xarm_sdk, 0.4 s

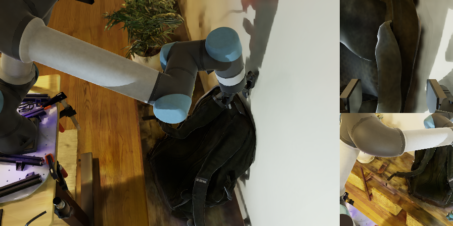R 779 -135 683, 35 9 -93, 90 23 37, 52. Camera 469 -583 1333, 11 56 -82, 98 -20 0
arm.set_servo_cartesian([778.6, -135.4, 683.5, 158.5, -0.1, 104.5])
arm.set_gripper_position(519)

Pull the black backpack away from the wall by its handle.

arm.set_servo_cartesian([777.7, -133.9, 677.6, 158.8, -0.1, 104.5])
arm.set_gripper_position(518)
